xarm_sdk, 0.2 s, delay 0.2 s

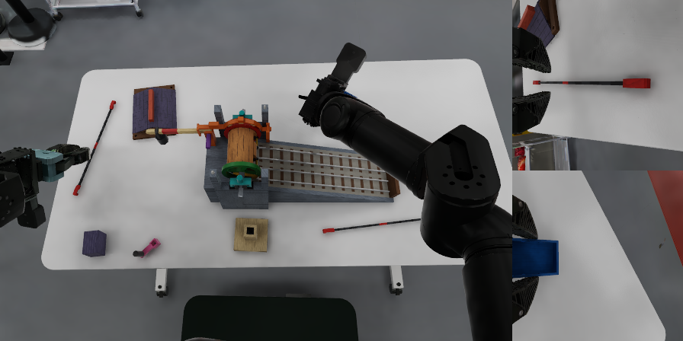R 684 -201 56, 52 -38 -77, -57 -82 1, 46. L 545 483 58, 66 -12 -74, 18 98 0, 25. Camera 146 -4 860, 39 4 -92, 2 -100 -4
right.set_servo_cartesian([684.0, -200.5, 56.5, 178.9, -39.7, -34.4])
right.set_gripper_position(411)
left.set_servo_cartesian([545.4, 483.3, 58.5, -179.8, 42.5, 169.9])
left.set_gripper_position(222)

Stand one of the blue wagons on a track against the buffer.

right.set_servo_cartesian([688.4, -199.4, 87.3, 180.1, -40.0, -35.3])
right.set_gripper_position(5)
left.set_servo_cartesian([545.5, 483.3, 58.6, -179.8, 42.5, 169.9])
left.set_gripper_position(214)
